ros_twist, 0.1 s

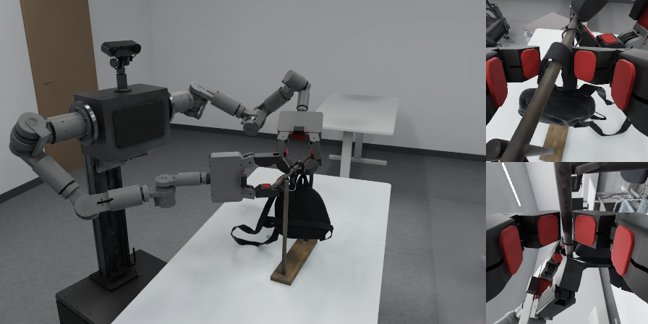R 759 182 387, 75 67 2, -1 5 -100, 2. L 736 253 374, 37 -75 -54, -91 -42 -5, 15. Base. Camera 1506 -1039 953, -58 74 -34, 79 62 0

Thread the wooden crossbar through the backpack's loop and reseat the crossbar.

right_twist: {linear: {x: 0.000, y: 0.000, z: 0.000}, angular: {x: 0.00, y: 0.00, z: 0.00}}
right_gripper: {position: 0.002}
left_twist: {linear: {x: 0.000, y: 0.000, z: 0.000}, angular: {x: 0.00, y: 0.00, z: 0.00}}
left_gripper: {position: 0.007}
cmd_vel: {linear: {x: 0.000, y: 0.000}, angular: {z: 0.00}}
